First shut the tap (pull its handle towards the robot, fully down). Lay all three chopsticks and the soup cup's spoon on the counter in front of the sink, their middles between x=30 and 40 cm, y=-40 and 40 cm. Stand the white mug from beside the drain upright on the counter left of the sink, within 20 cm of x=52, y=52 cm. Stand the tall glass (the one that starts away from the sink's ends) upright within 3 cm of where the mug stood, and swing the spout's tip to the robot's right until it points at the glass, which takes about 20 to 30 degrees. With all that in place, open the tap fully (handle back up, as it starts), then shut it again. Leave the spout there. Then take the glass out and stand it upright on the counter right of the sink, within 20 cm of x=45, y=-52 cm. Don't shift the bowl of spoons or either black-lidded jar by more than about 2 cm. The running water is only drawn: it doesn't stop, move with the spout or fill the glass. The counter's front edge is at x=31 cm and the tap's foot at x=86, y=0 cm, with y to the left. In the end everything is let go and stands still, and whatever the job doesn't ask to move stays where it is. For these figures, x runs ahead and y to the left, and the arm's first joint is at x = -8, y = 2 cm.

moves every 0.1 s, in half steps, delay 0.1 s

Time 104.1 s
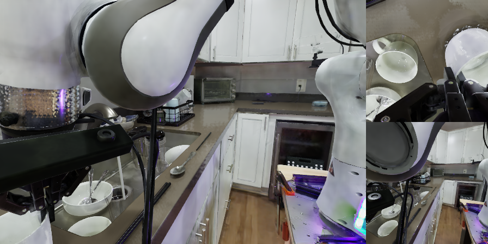C513 R445555312478597514435497424006e556433338

R480502492501502509494
R485500494500502506494
R491498496
R496496498
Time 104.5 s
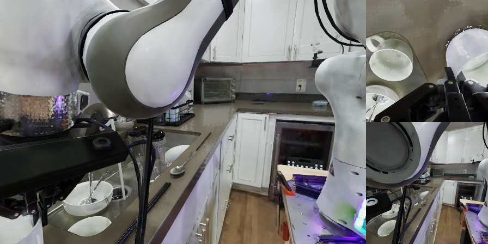C513 R443555311475596514435494424006e555434338

hold
R502496501
R502496501
R502496501
R502496501
R502496501
R502496501
R502496501
R502496501
R501498503500500500526
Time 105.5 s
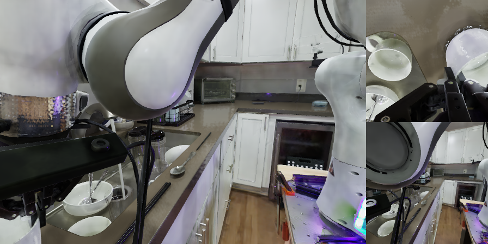C513 R442555311475596514435494424006e554434337

R499498502500500500526
R502496501500500500525
R503492499500500500516
R512468496500500500506
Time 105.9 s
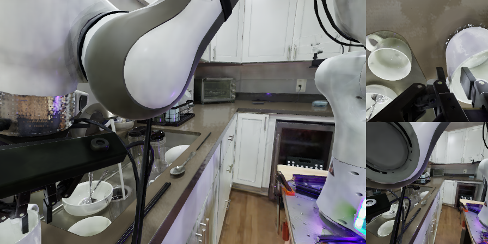C513 R442555311474596514435494424029e555434337

R518446492
R531422509
R545410527498500495500
R556424554495500491500
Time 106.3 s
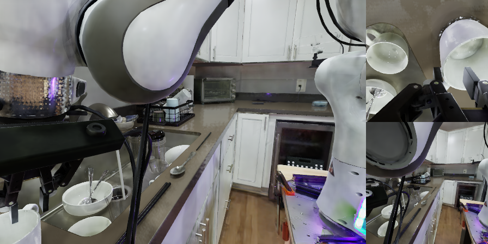C513 R441548311472595514435492425032e558432338

R563444574492498488500
R562476586490496487500
R559498592488496486500
R556512588488494488500
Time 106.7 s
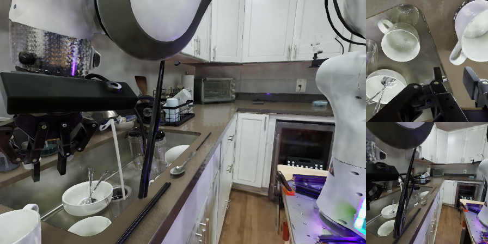C513 R445539321473596513434491426032e565427343

R550516584487494490500
R546516582488494493500
R542516580487494495500
R542514582487494495500
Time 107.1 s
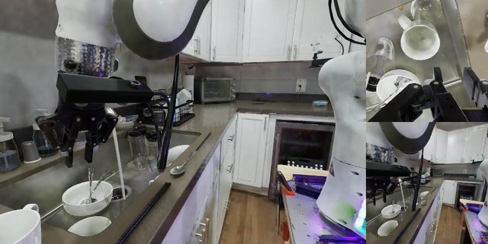C513 R449541336477597509434491426032e568425347

R540514582487494495500
R539514583487494495500
R538514581487494495500
R536518580487494495500
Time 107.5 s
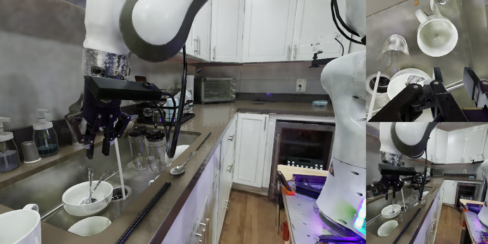C513 R452543350480598504434490425032e569424351

R534522579486496496500
R531528576486496496500
R529534575486494496500
R524542573486494496500
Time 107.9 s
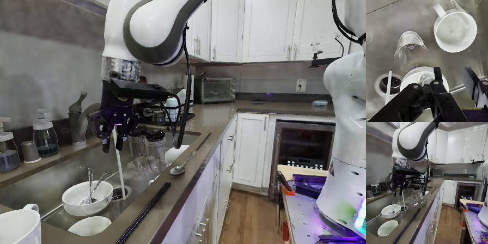C513 R455545364482598500434487426032e569424354

R520550571486494496500
R517558570486496496500
R511562567486496496500
R505562567486496496500
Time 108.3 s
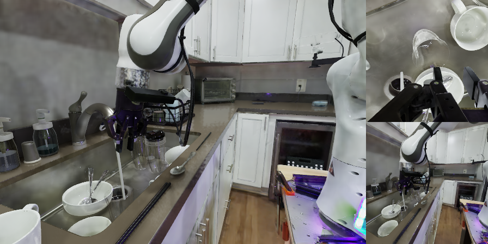C513 R459551376484599495434485426032e567426358

R499562565488494497500
R494546545490496498500
R492546536490496498500
R491544527489496500500
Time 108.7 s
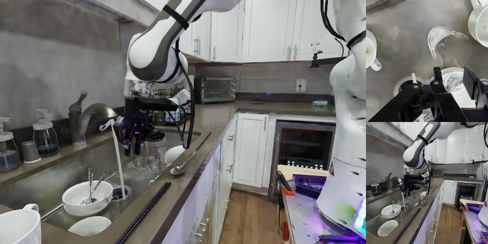C513 R460559387486599492435485426032e562429362

R491542522489496500500
R493536517491496501500
R491536507491496501500
R488532497493496501500
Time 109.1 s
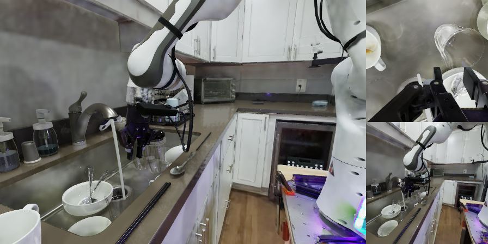C513 R460564391487599490435484426032e559431365

R487530490493498501500
R488530488493498501500
R488528488492498503500
R487528490494498504500
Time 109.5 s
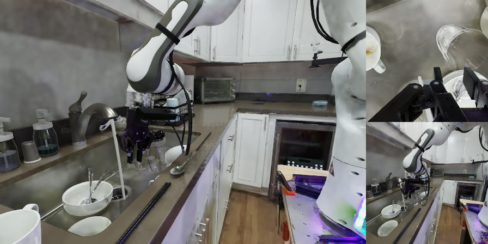C513 R460567391488599490435484426032e557433366

R487528490494498504500
R489522491495498502500
R490516492493498501500
R490510492493498501500
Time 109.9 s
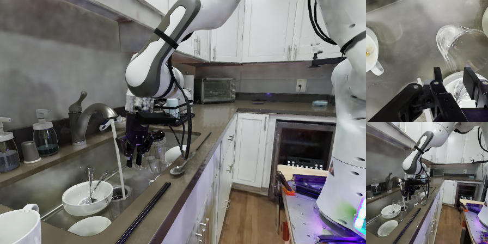C513 R459570391488599490435484426032e555434366

R493508491494498504500
R493508491494498504500
R495508491493498501500
R496508494495498502500
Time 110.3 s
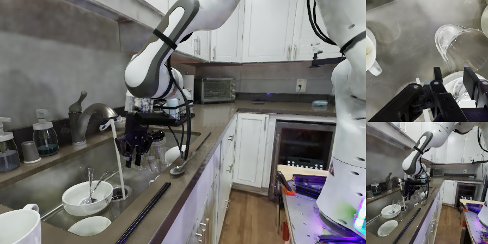C513 R459570391487599489435483426032e555435366

R497504497
hold
hold
hold
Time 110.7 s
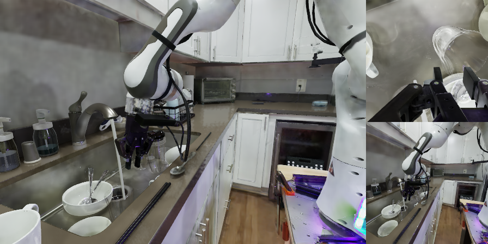C513 R459571390486598487436481426032e554435367

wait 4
R501518498
R500536494
R499558491
R500572489
R500560494
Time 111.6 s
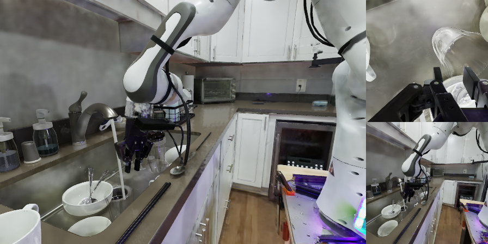C513 R458575389486598486436481426032e552437368

R498554495
R493544495
R491538496
R493532497
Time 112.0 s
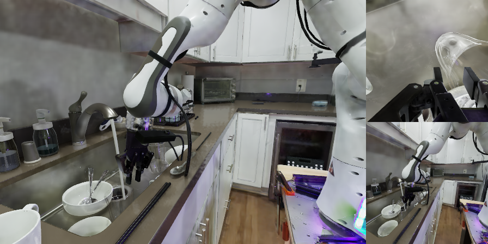C513 R459584388487598487436481426032e548441369

R492528499
R492524499
R492522499
R492520499
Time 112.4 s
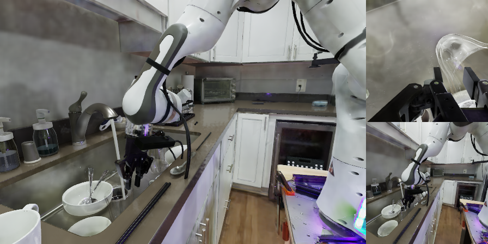C513 R458588387487598487436481426032e546444369

R494520498
R494520498
R496516500
R496510500
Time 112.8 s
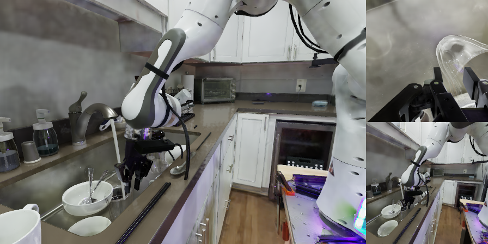C513 R458591387487598487436481426032e545445370

R496504500
R496502500
hold
hold
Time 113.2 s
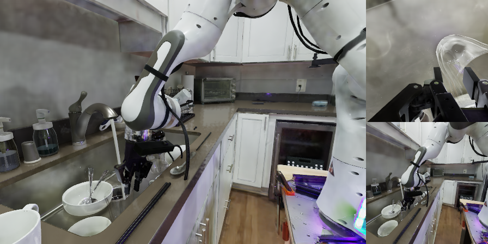C513 R457591387487598487436481426032e544446370

hold
R500502500500500500468
R500502500500500500468
R500502500500500500471
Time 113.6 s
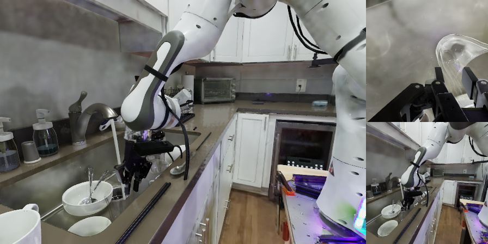C513 R457592387486598487436481426024e544446370

R500502500500500500481
R500500500500500500491
R502502501501500498494
R502502501501500498494
